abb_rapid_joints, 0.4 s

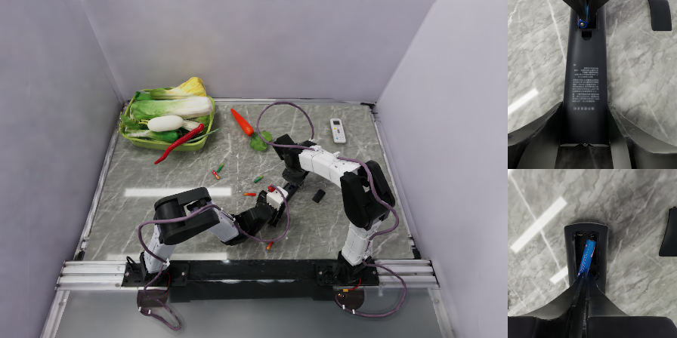R joints 30 106 72 -48 24 68, 324 -158 46, 33 -28 -90, -63 -77 1, 5. L joints -67 116 42 50 -26 -10, 240 -88 18, 73 -59 -34, -63 -78 0, 47. Camera -181 20 953, 52 -3 -85, -1 -100 2
T_ROB_R: MoveAbsJ [30.0,105.8,71.7,-48.0,24.0,68.0], vmax, fine, tool0;
T_ROB_R: g_MoveTo 4.7;
T_ROB_L: MoveAbsJ [-67.3,115.5,42.3,50.4,-26.3,-10.1], vmax, fine, tool0;
T_ROB_L: g_MoveTo 47.4;

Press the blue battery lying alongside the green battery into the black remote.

T_ROB_R: MoveAbsJ [30.4,103.7,71.2,-49.3,24.2,68.5], vmax, fine, tool0;
T_ROB_R: g_MoveTo 5.0;
T_ROB_L: MoveAbsJ [-67.3,115.4,42.3,49.5,-26.0,-10.2], vmax, fine, tool0;
T_ROB_L: g_MoveTo 1.8;
